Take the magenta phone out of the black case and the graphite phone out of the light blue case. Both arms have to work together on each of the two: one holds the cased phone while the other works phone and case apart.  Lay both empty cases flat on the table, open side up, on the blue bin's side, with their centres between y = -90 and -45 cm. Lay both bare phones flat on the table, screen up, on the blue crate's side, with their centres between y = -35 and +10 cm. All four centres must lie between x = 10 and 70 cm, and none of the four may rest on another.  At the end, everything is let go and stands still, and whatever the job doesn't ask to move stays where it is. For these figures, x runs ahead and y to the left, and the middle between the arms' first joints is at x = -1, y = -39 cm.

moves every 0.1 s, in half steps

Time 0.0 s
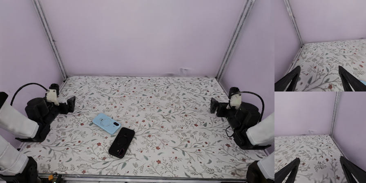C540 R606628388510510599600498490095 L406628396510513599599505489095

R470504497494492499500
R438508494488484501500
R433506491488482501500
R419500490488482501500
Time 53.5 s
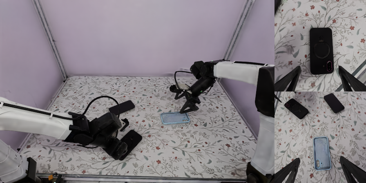C540 R551635382443582497497502600094 L478652340536588532573495432094

L514490505505500492500
L506496505
hold
hold
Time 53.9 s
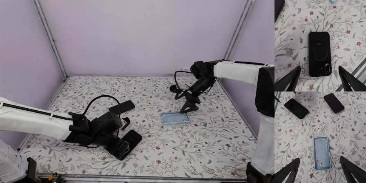C540 R551635382443582497497502600094 L481650341539585534573494432094

L496502500
L494504497
L494504497
L496502498
L494504497
L496504498
L496504498
L496502498
L496502498
L496502498
L496502498
L496504498
L496502498
L496502498
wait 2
L502504502
L505506507500498502500
L511508509
L515512512500498504500
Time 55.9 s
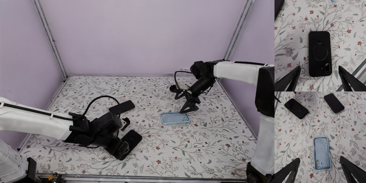C540 R551635382443582497497502600094 L480652341538586534573494432094

L518512516
L524506519502496502500
L530498523
L530492523504496498500
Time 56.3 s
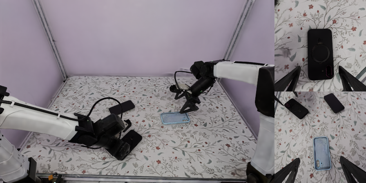C540 R551635382443582497497502600094 L481654341535588533573496432094

L530494523504496498500
L530496525504494500500
L529498527504494500500
L527500527504494500500
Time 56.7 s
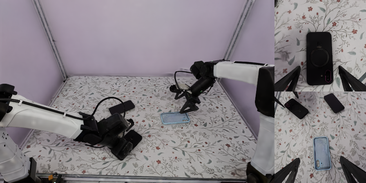C540 R551635382443582497497502600094 L483655343534588534574497433094

L524502525502494500500
L524502525502494500500
L525502527502492500500
L523498527504492500500
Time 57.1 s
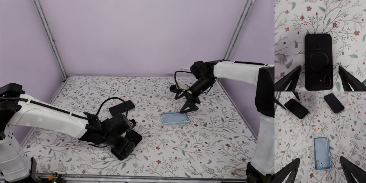C540 R551635382443582497497502600094 L485657344533588534574498433094

L518496524504492498500
L514494522504494498500
L512494517502494498500
L512494517
L512494517
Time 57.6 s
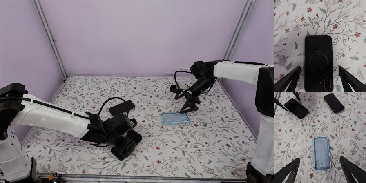C540 R551635382443582497497502600094 L486657345532588535575499434094

L512494517
L511500515502496500500
L503508510500496502500
L499514506
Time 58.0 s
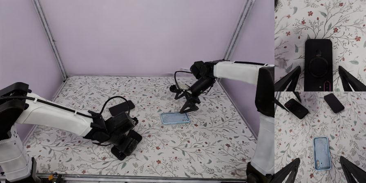C540 R551635382443582497497502600094 L487657346532588536576499435094

L498518502497500506500
L500518502
L502516502498500504500
L500516502498500504500
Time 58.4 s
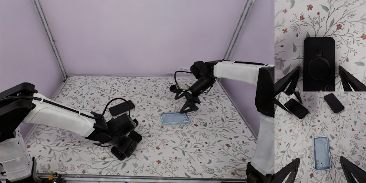C540 R551635382443582497497502600094 L487660346529589535576501435094

L502516502500500504500
L502514502
L502514500500500504500
L500520500497500506500
